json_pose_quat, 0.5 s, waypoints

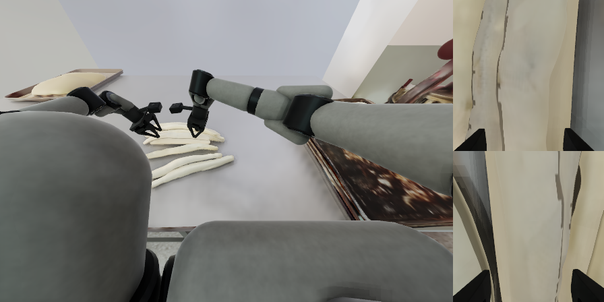R 534 193 57, 3 30 -95, 100 -8 0, 43. L 536 361 55, 11 -47 -87, -99 -10 -8, 41. Base. Camera 66 61 422, 70 0 -72, 0 -100 0
{"right": {"position": [0.534, 0.193, 0.057], "rotation": [0.101, -0.726, -0.670, -0.113], "gripper": 0.043}, "left": {"position": [0.536, 0.361, 0.055], "rotation": [0.140, 0.711, -0.657, 0.209], "gripper": 0.041}, "base": [0.000, 0.000, 0.000]}

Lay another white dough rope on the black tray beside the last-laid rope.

{"right": {"position": [0.535, 0.193, 0.035], "rotation": [0.098, -0.726, -0.672, -0.112], "gripper": 0.044}, "left": {"position": [0.538, 0.357, 0.035], "rotation": [0.139, 0.709, -0.659, 0.209], "gripper": 0.042}}
